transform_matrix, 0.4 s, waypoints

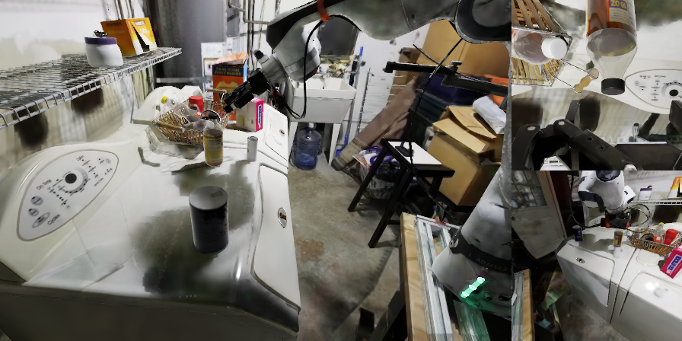R 775 -74 215, 68 41 -61, -52 86 0, 84. Camera 345 625 468, 34 -79 -52, -90 -43 5
matrix: -0.520 -0.517 0.679 0.775 -0.315 0.856 0.410 -0.074 -0.794 0.000 -0.608 0.215; gripper: 0.084

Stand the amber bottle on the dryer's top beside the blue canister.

matrix: -0.513 -0.513 0.688 0.810 -0.313 0.858 0.407 -0.061 -0.799 -0.006 -0.601 0.187
